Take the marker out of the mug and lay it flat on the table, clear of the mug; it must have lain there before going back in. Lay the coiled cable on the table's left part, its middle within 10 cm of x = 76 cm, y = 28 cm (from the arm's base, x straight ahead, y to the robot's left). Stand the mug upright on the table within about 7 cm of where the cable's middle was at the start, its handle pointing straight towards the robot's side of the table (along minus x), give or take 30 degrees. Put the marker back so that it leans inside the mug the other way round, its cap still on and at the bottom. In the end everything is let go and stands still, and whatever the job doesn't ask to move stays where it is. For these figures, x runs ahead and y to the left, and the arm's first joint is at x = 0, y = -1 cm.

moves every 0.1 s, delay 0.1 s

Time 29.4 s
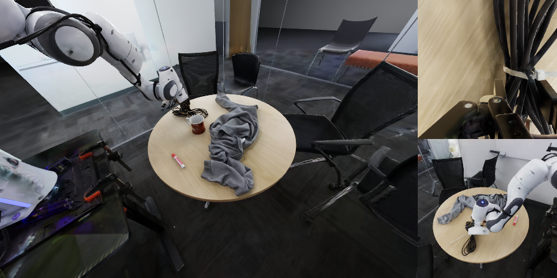C547 R450643453513596524525474593039e399511357

R501510497499501501509
R500508498
R500508497
R500508497
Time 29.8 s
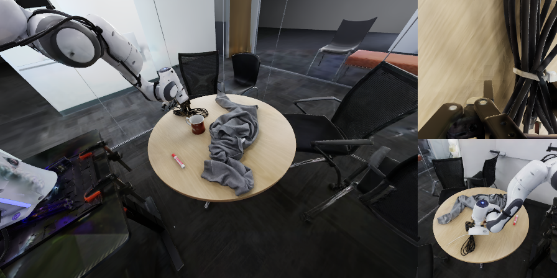C547 R450644453513596524525474593053e399512357

R500508497
R499508496
R499508496
R499507496
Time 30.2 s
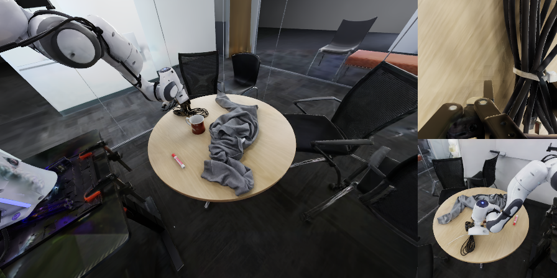C547 R451644453513596524526473593053e399512357

R499501496498502501500
R499494496498503501500
R499477495498506501500
R499460494498509502500
R500446481498513502490
R501436465498516503490
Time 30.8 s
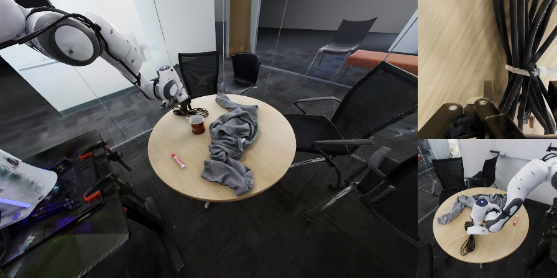C547 R451640454514596524530472591051e399509357

R501442450497516503492
R500451440497515503500
R497460436498514503500
R494471447499511503500
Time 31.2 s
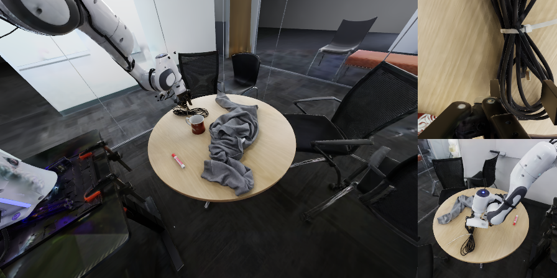C547 R455627446516597521543474587042e398494356

R493475448500510503500
R494476448501510503500
R496475444502511502500
R496477454502509502500
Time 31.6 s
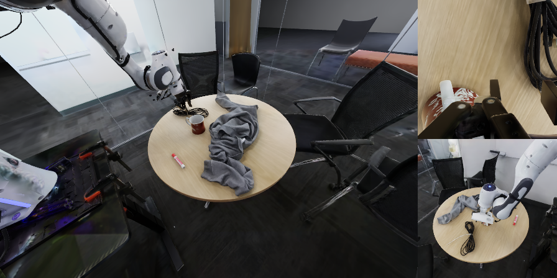C547 R456623434516597518551476583042e398483353

R496475452501509502500
R495474452501509502500
R496473449502510502500
R495475457502508502500
